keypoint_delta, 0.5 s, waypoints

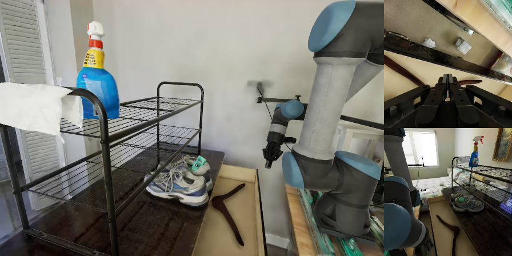R 384 384 811, -27 89 -37, 21 -32 -92, 1. Camera 447, 1 26 96, 100 -5 0

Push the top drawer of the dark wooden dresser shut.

R503590501500497491493498499
